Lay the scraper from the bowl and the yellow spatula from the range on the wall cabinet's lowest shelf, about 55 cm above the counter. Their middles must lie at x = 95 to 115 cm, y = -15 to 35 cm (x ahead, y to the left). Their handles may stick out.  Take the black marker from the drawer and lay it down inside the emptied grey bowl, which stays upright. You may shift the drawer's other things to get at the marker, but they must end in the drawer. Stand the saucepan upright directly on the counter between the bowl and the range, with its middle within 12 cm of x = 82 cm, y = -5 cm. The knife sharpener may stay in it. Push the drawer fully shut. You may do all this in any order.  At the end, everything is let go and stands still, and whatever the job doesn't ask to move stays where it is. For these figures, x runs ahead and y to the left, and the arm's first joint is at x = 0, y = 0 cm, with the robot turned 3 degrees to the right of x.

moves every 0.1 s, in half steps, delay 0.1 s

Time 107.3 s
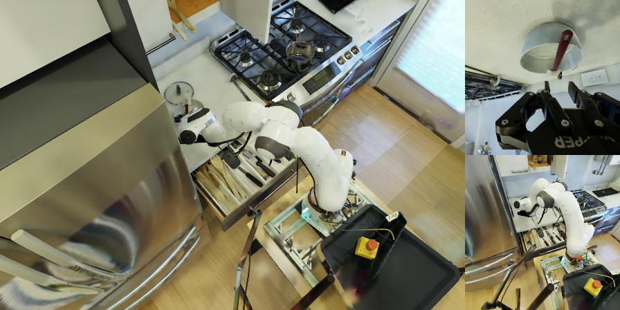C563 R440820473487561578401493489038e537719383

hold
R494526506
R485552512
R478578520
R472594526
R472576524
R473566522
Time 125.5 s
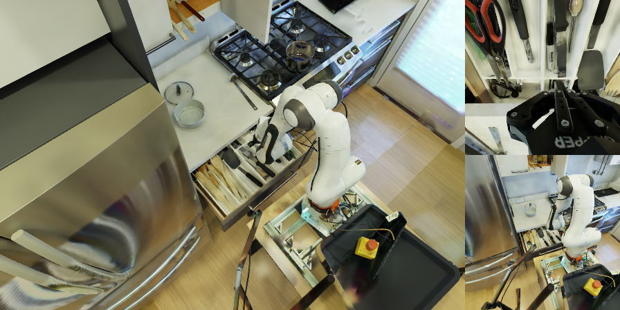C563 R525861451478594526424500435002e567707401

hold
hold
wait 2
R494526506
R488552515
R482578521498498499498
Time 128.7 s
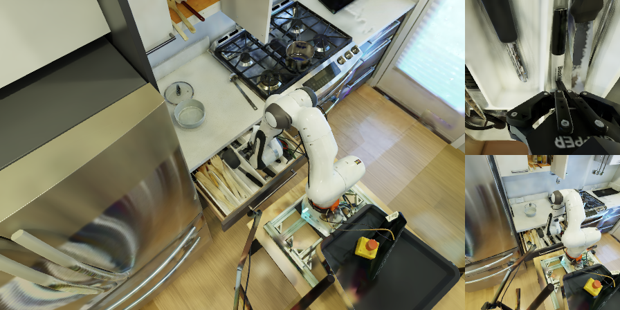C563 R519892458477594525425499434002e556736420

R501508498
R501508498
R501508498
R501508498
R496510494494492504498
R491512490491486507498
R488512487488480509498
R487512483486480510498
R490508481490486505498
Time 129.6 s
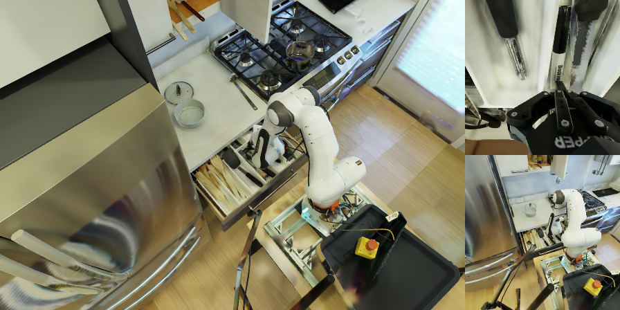C563 R517892458471593522431495428002e559737422

R490502481494492500498
R493496483498492495514
R495488485498492495508
R498484487505492487518
R508482494511494481510
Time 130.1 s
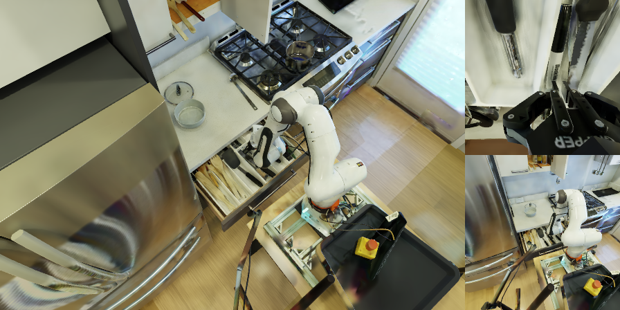C563 R516892457469593520435495424013e560737423

R510482495511496483511
R507480492507498487500
R507478492502500494500
R512478496
R515478499
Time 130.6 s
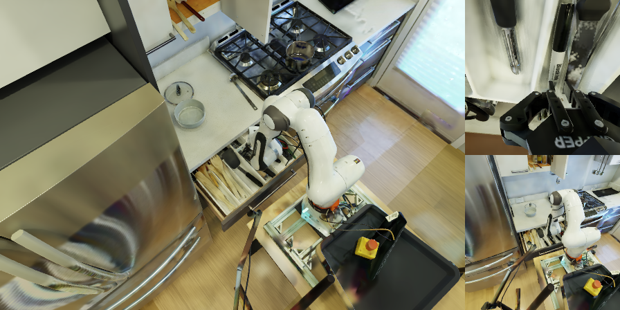C563 R515893456475594524437503422024e553736418

R515478499
R512478496
R508480494
R504486495
R501492496
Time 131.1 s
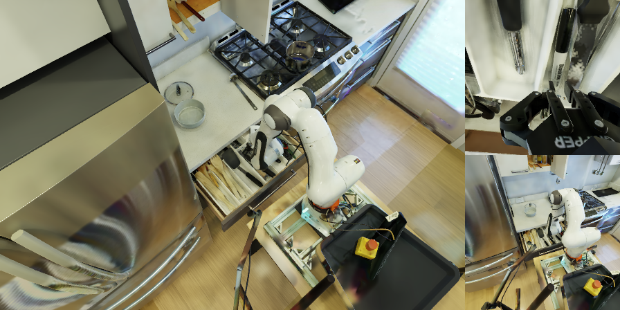C563 R517890456476594525436504423024e554734417

hold
R499504497
R498506499
R498506499
R497504501
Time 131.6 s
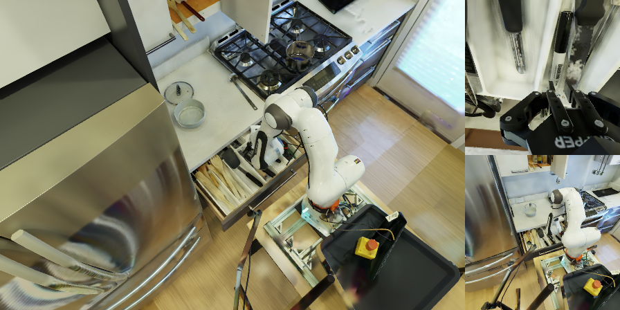C563 R517889456476594524436503423024e554733417

R497504503
R497504503
R497504503
R497504503
R497504503
R502512507509504493500
R505518510515510488500
R502518507515508488500
R499522504512504491500
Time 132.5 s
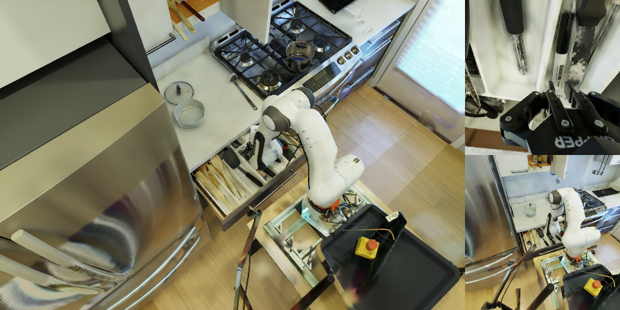C563 R518891456482594528433509426024e550734414

R500524506510500495500
R504524512507502498500
R507524515506502500500
R503524514506502502500
R502522513506502502500
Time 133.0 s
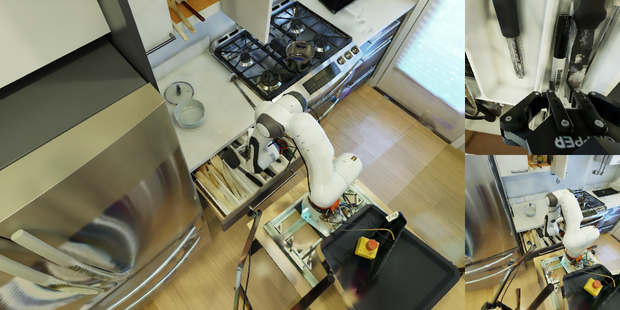C563 R518894456484594529433511426024e545736411

R500516511506500502500
R501516509506500502500
R501516509506500502500
R501516509506500502500
R501514509506500502500
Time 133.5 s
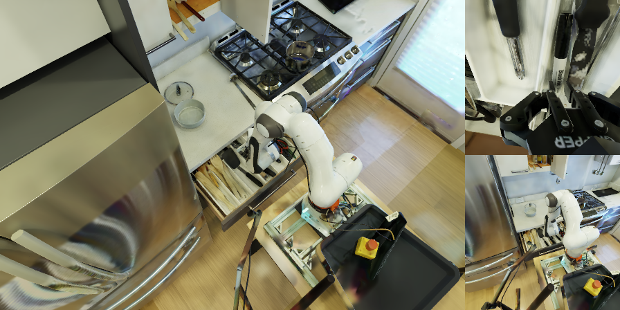C563 R518894456483594529433511426024e545737412

R502514507
R501512503
R502508501
R504504501
R504504499
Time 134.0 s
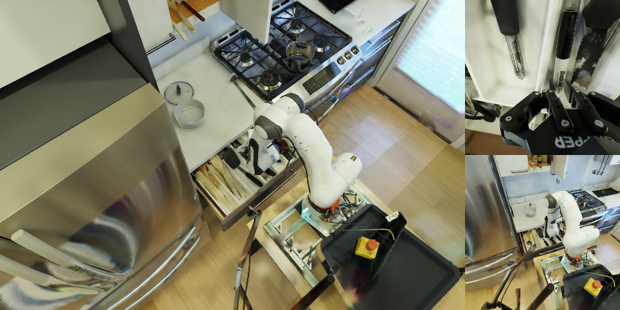C563 R517895457483593532434513426024e544740412

R504504499
R504502499
R504504499
R504504499
R504502499
R504502499
R504504499
R504502499
R504502499498502499476
R504502499498502499476
R503502499498502499480
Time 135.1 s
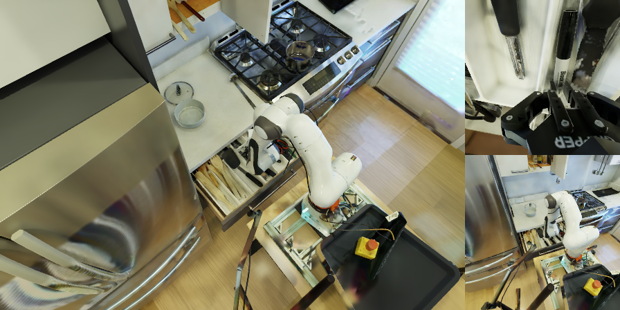C563 R518896457483593532434513426016e543740412

R501500498497502501483
R501480496497502501484
R499460496497502501484
R499430496
R498400495
R494360494
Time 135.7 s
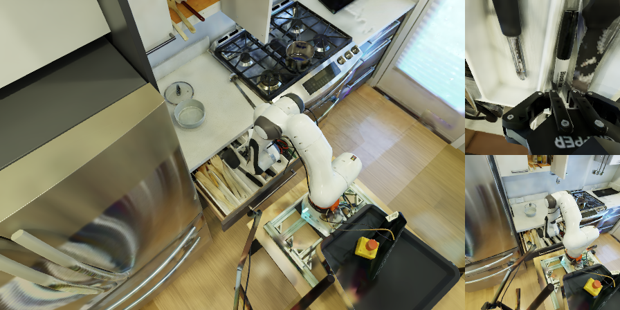C563 R518894458483593532433513427016e544736410

R489330490
R492354487
R492344482
R499342472
R503346467495498496490
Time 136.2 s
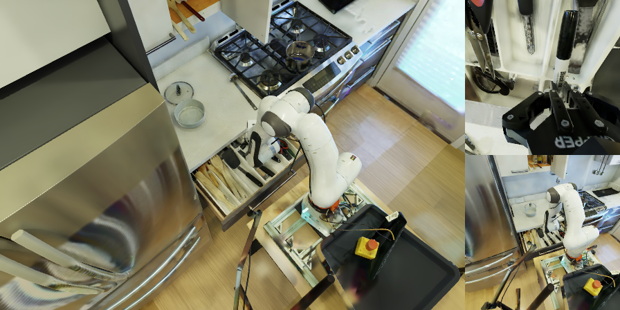C563 R515873461482592534432513427016e550720403

R506348464495498496490
R509386463494498498490
R512422460494498498490
R517454464494498498490
R520472469495498496490
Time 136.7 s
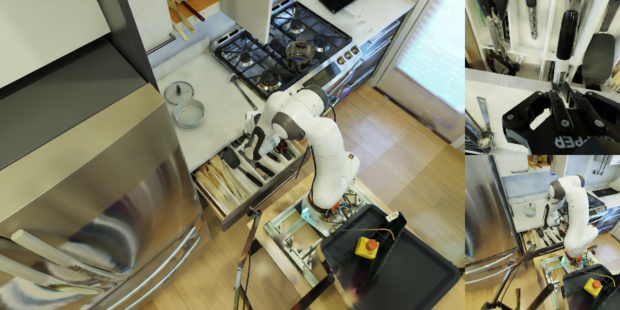C563 R514857460482592534432513428016e556708393

R514478473495496496490
R511476476496496499490
R505472480
R500472487
R496476492
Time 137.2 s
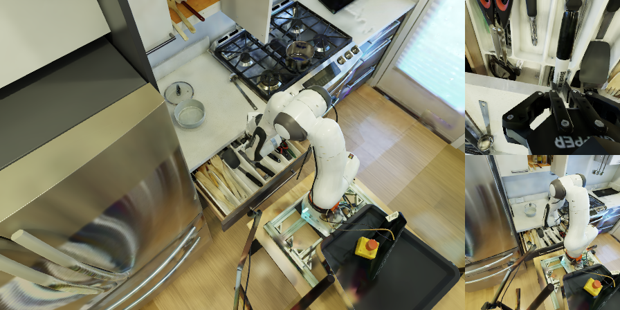C563 R516856457483593532433513427016e558705391

R494484498
R497494501
R499502504
R500506506
R500508506
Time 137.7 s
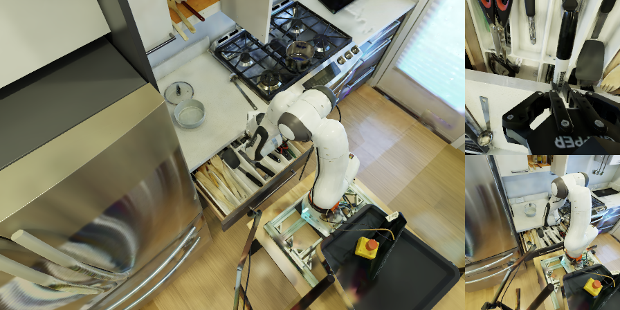C563 R516853456482593531433512427016e560703390

R500506506
R498506506
R497506503
R497506503
R497506503
R496506505
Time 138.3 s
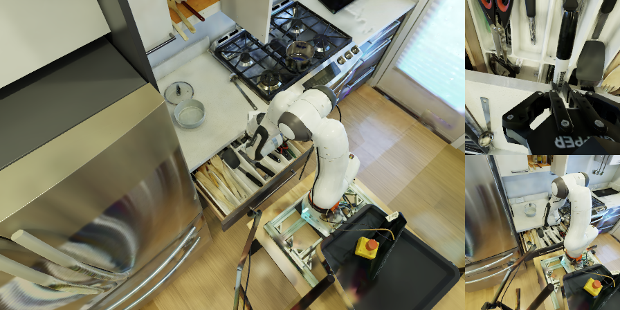C563 R516853456483593531433512427016e560703390

R496504505
R496502505
R496500505
R497500503
hold
